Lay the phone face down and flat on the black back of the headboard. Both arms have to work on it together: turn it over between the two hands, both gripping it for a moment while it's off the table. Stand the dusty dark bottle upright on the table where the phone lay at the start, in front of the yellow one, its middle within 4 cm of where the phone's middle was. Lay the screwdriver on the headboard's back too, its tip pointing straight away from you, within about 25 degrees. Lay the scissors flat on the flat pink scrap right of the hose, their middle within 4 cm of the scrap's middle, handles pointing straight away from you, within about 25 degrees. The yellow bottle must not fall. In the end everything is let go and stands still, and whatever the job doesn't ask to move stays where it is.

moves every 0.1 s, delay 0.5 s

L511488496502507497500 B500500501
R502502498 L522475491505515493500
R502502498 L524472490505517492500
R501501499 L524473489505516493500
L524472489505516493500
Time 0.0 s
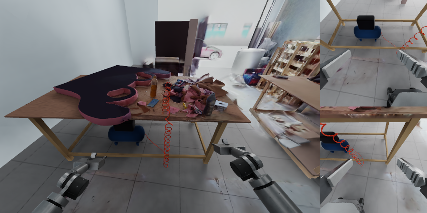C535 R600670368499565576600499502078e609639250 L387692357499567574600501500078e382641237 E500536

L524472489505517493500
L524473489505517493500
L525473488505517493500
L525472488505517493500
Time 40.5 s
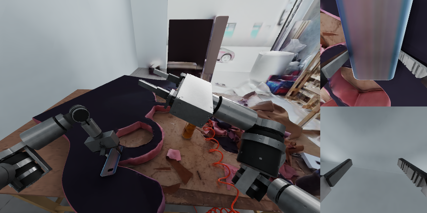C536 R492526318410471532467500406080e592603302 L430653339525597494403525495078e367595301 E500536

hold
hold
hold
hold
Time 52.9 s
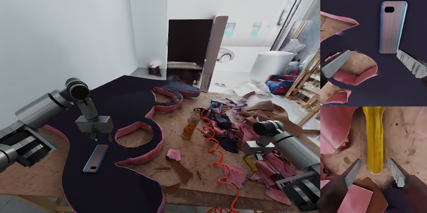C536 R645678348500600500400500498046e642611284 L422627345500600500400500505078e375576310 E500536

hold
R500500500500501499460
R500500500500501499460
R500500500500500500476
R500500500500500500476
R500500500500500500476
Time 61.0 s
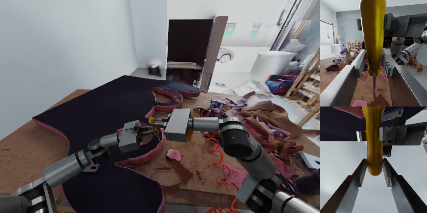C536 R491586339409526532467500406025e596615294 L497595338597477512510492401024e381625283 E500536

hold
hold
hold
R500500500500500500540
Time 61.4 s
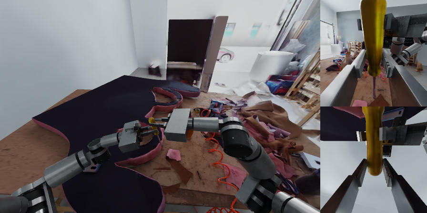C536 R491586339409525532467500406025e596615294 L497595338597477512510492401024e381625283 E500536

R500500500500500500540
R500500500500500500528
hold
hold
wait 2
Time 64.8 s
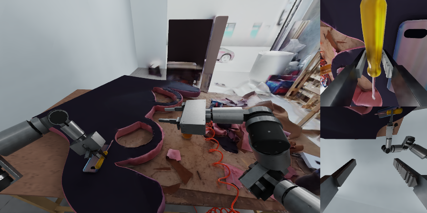C536 R502572335409525532467500406065e603608300 L419647331540591489408540500024e349590292 E500536

hold
hold
L486507507502499505490e500500500
L454520521505497515490e499500499
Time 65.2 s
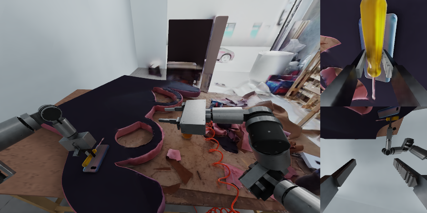C536 R502572335409525532467500406065e603608300 L405647333527596492404527507024e346586291 E500536

L431526527507497522490e498499499
L442518520505498518490e499499499
L476506508502499508490e500500500
L496501501
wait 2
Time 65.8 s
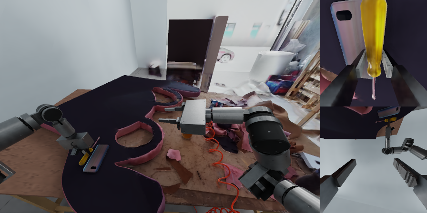C536 R502572335409525532467500406065e603608300 L392652339512599498401512505024e346586291 E500536

hold
L500502500
L500502500
L500502500
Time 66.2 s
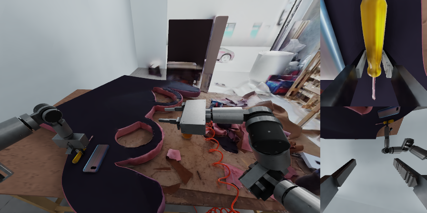C536 R502572335409525532467500406065e603608300 L381656342500600501400500504024e345586290 E500536

L500502501
L500503500
L500503500
L500502500
L500502500
L500502500
L500502500
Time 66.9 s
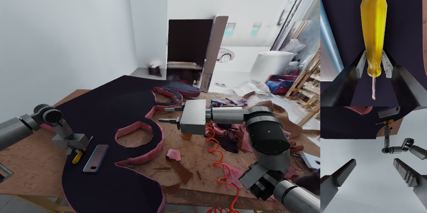C536 R502572335409525532467500406065e603608300 L381656342500600500400500504024e345586290 E500536

L500502500
L500502500
L500503500
L500500500
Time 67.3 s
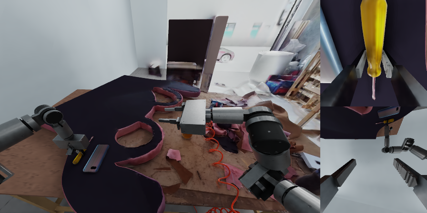C536 R502572335409525532467500406065e603608300 L381657342500600500400500504024e345586290 E500536

L500500500
hold
L500500500
L500499500
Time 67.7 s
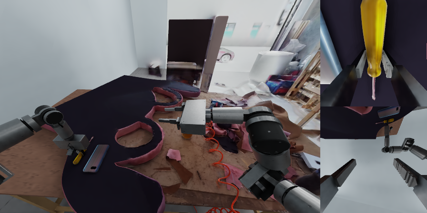C536 R502572335409525532467500406065e603608300 L381658342500600501400500504024e345587290 E500536

L500498500
hold
hold
hold
L500500499500500500521
L499500499500500500521
L499500500500500500511
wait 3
L500481499
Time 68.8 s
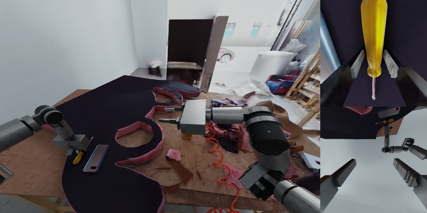C536 R502572335409525532467500406065e603608300 L381658342500600501400500504038e345586290 E500536

L500461497
L500456496
L500456495
L500456494
L499456493
L499475496
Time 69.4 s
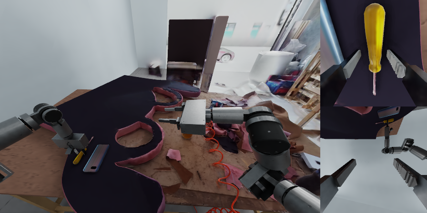C536 R502572335409525532467500406065e603608300 L382653342500600500400500504044e345584290 E500536

L500494500
hold
hold
R507502506499501500500e505500500
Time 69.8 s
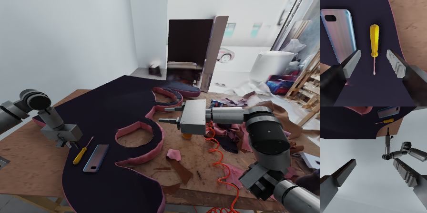C536 R502572335409525532467500406065e603608300 L382633339500600500400500504044e344576291 E500536

R526505523498503500500e517501499
R553506543498507500500e533501497
R580504555497510501500e547501494
R602498557497511504500e556499488
R620487551500513507500e563497481
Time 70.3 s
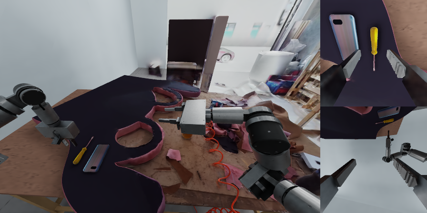C536 R503572335409525532467500406065e605608300 L381629338500600501400500504044e343573292 E500536

R631475537504514509500e563495475
R635463521508513510500e560492470
R630453503511512511500e554490467
R618448487514512511500e546490466
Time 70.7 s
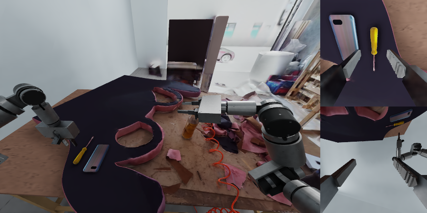C536 R529574354412526541457496410065e619608298 L381629338500600501400500504044e343573292 E500536

R600449478515511508500e537490468
R573459476512508506500e526491475
R541476483507504503500e514495485
R516491494503502501500e505498495
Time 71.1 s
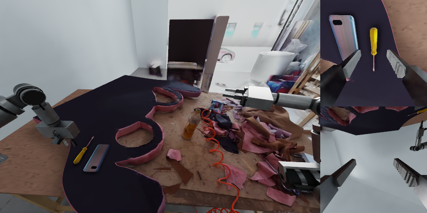C536 R585562369419510558441496419066e645606287 L381629338500600501400500504044e343573292 E500536

R503498499
hold
hold
hold
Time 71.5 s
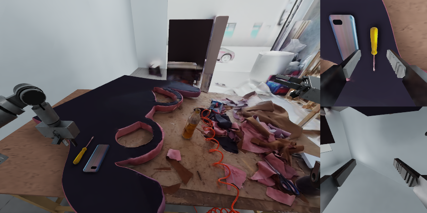C536 R624543361429489569430503429066e660602276 L382629339500600501400500505044e343573292 E500536

R512512501497502498500e504500494
R543545500491507494500e513502477
R579582490483512489500e522502455
R605606465476514485500e528494437
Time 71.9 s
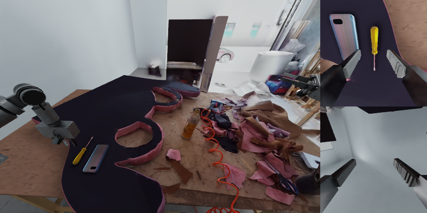C536 R626541361429487570430504429066e661602274 L381629338500600501400500504044e343573291 E500536

R612607432473512483500e529483427
R605588404473509484500e525470426
R587561391475506486500e519461433
R563533395480502488500e513456446
R539511418485500491500e508461463
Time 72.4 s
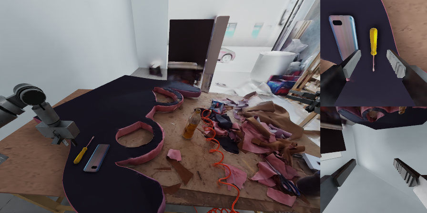C536 R650567357438509578422501438066e667601261 L382629338500600501400500504044e343574292 E500536

R519501451491499495500e504474480
R506499483497499499500e501489494
R501499498
hold
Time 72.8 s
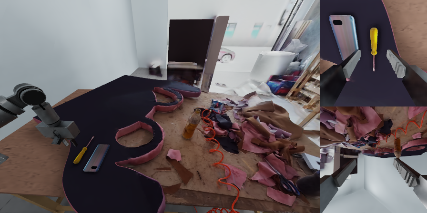C536 R692601317454551573415500447066e677590233 L382629339500600501400500505044e343574292 E500536

hold
hold
hold
R497506504501500500500e499509502
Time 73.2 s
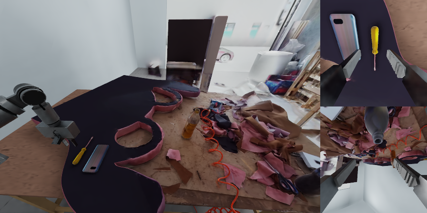C536 R701602300457561567416499446066e680580224 L382629338500600501400500505044e343574292 E500536

R491520512504498501500e495526507
R484535518506498504500e490542511
R482542518507500505500e484549510
R484541513506501505500e482546507
R490527506504502504500e486530504
R496511502e494512501
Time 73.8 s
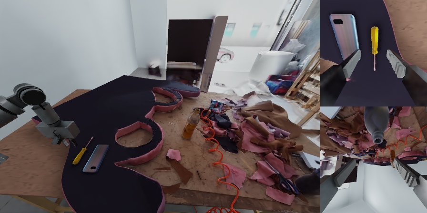C536 R700605301457560567416500446066e679584225 L382629338500600500400500505044e343574292 E500536

R499502500
hold
hold
hold
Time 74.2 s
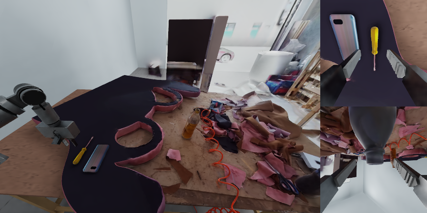C536 R693620307453551572416500446066e673601228 L382629338500600500400500505044e343574292 E500536

R500500501500500500460
R500500501500500500460
R500500500500500500460
R500501500500500500469
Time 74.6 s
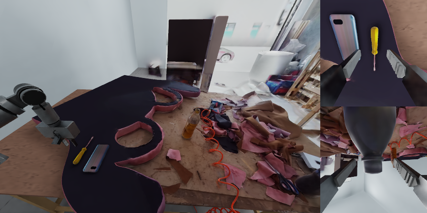C536 R692622307453550573416499446066e672603228 L382629338500600500400500505044e343574292 E500536

R500500500500500500470
R500500500500500500470
R500482501
R499464501
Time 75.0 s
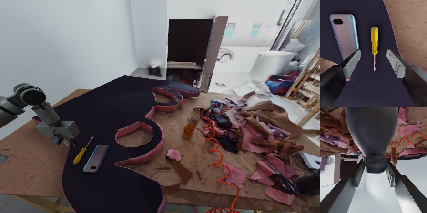C536 R692622307453550573416499447031e672603228 L382629338500600500400500505044e343574292 E500536

R496460508
R493463514
R490466519
R489467523e508479504
R488467524e508476505
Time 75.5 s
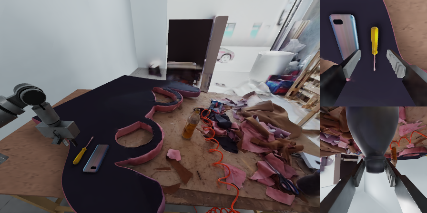C536 R692617307453550573416499446031e673601228 L382629338500600500400500505044e343574292 E500536

R487468523
R493481513
R499495503
hold
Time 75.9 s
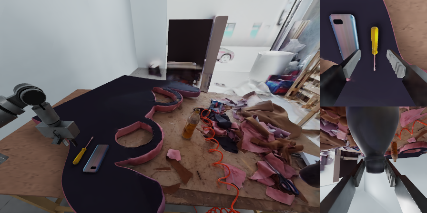C536 R689601314453550573416499446031e676594230 L382629338500600500400500505044e343574292 E500536

hold
hold
R495502504499499500490e500500503
R481507516497498501490e498507511
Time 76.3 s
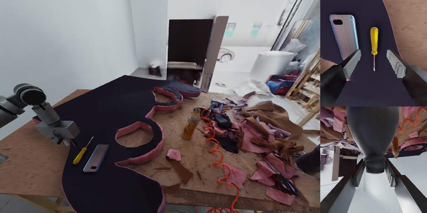C536 R685592321453550573416499446031e678587232 L382629338500600500400500505044e343574292 E500536

R461512530496496501490e495516523
R440512542497493501490e492521534
R420507549498491501490e488522544
R401499550499489500490e483519553
R385488543502486499490e479514559
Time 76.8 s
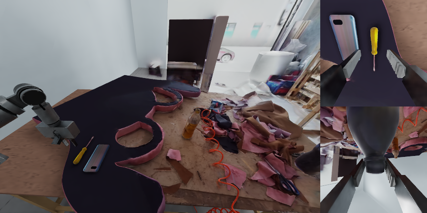C536 R683592322453551572416499446031e678588234 L382629339500600500400500505044e343574292 E500536

R377478530505484498490e475508560
R377473514507484498490e473501558
R384472499508484498490e473496552
R402474487507486498490e475492544
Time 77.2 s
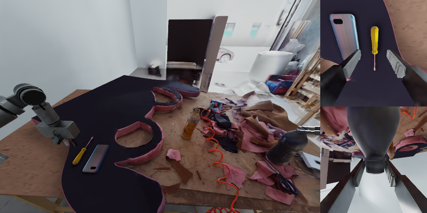C536 R653596341445554564422494437031e674595249 L382629338500600500400500505044e343574292 E500536

R428480483506489498490e480491532
R458489488504493499490e488495518
R486496496e496498506
R498499499
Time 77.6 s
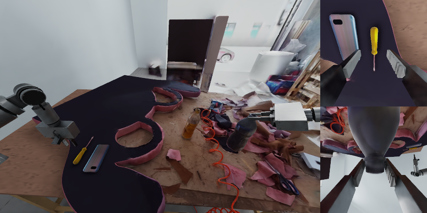C536 R601586350433551553438501421031e663598272 L381629338500600500400500504044e343574292 E500536

hold
hold
hold
R496507507499501501490e498504500
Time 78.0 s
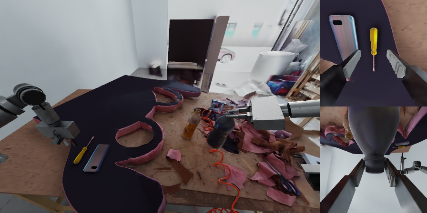C536 R574579344426549547450507414031e656596285 L382629338500600500400500504044e343574292 E500536

R486527521497503502490e492513499
R475553533495506503490e485524496
R466572534495506502490e480531493
R462578524496504500490e479531491
R464569511497502500490e481527490
R476544502e488518492
